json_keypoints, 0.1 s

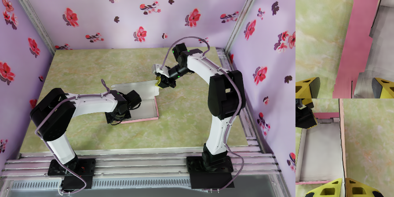R 355 -84 151, -2 72 -69, 100 8 5, 1. L 242 118 34, 30 22 -93, 32 -94 -11, 62. Camera -181 -34 848, 54 0 -84, -2 -100 -1
{"right": {"points": [357.5, -170.7, 233.9, 344.1, -85.0, 150.3, 365.1, -83.2, 151.4]}, "left": {"points": [205.1, 92.5, 145.7, 254.7, 80.1, 29.7, 228.5, 156.9, 39.0]}}

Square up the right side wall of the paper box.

{"right": {"points": [357.4, -170.7, 233.7, 344.5, -85.0, 150.1, 364.4, -83.3, 151.2]}, "left": {"points": [202.5, 93.2, 137.3, 258.9, 74.5, 25.1, 237.7, 154.4, 31.8]}}
